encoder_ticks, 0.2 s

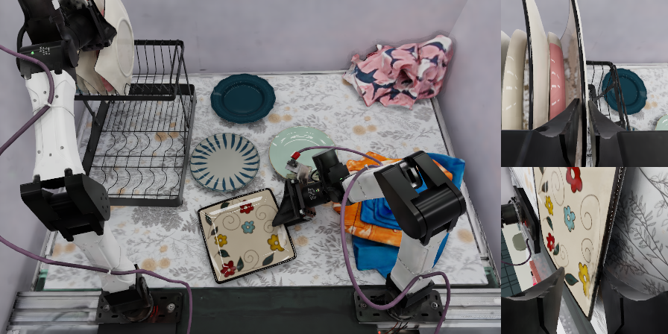R joints 26 106 41 7 -55 28, 211 -34 36, -9 86 -50, 23 -47 -85, 37. L joints 11 107 124 -37 22 -6, 518 345 400, 93 -19 -31, -12 -97 22, 9. Camera -185 18 964, 52 2 -86, 0 -100 -2
2349,3253,2515,2128,1427,2364,37,2178,3262,3455,1626,2300,1984,9

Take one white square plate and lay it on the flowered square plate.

2318,3232,2517,1992,1473,2284,40,2168,3282,3556,1577,2281,1978,0
